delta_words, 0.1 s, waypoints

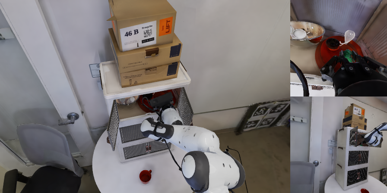R 96 887 800, -17 41 89, 93 -23 29, 38. Camera 1492, 0 73 68, 100 0 0

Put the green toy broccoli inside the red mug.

R right 4 up 33 near 58 tipnear 1 ccw 1 tipright 13 close 28
